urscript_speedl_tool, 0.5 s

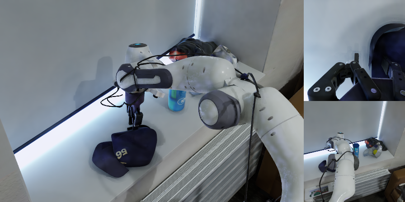R -72 1058 1040, -6 97 -22, 35 -19 -92, 47. Camera 1081, 0 66 75, 100 0 0

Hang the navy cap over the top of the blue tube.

speedl(in_tool([0.001, 0.000, 0.004, 0.00, 0.00, 0.00]), a=5)
rq_move(255)
